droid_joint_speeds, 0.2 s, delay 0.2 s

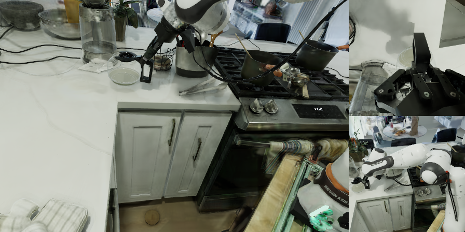R joints 4 16 6 -106 26 150 -46, 724 160 130, 41 32 -85, -59 80 1, 28. Camera 215 635 445, 44 -64 -63, -74 -66 15

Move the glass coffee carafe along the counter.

[0.13, 0.15, -0.02, 0.18, -0.09, 0.03, 0.17, 1.00]
